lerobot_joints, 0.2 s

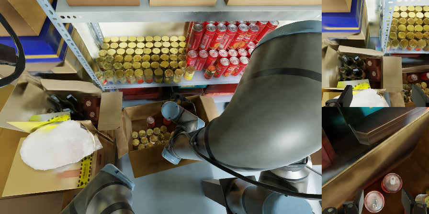R joints -37 -131 -129 -7 64 83, 482 -87 242, 40 -23 -89, -52 -85 -1, 61. L joints -45 -53 -110 -85 72 40, 374 367 794, 49 2 -87, 2 -100 -1, 87. Camera 148 58 1026, 41 -8 -91, -9 -100 4
{"right_j1.pos": -37.3, "right_j2.pos": -130.6, "right_j3.pos": -128.8, "right_j4.pos": -6.5, "right_j5.pos": 64.1, "right_j6.pos": 82.8, "right_grip.pos": 70, "left_j1.pos": -45.5, "left_j2.pos": -53.3, "left_j3.pos": -109.6, "left_j4.pos": -85.1, "left_j5.pos": 71.8, "left_j6.pos": 39.7, "left_grip.pos": 99}

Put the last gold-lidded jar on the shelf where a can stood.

{"right_j1.pos": -29.8, "right_j2.pos": -144.9, "right_j3.pos": -125.9, "right_j4.pos": 1.7, "right_j5.pos": 64.3, "right_j6.pos": 89.5, "right_grip.pos": 70, "left_j1.pos": -45.5, "left_j2.pos": -53.3, "left_j3.pos": -109.6, "left_j4.pos": -85.1, "left_j5.pos": 71.8, "left_j6.pos": 39.7, "left_grip.pos": 100}
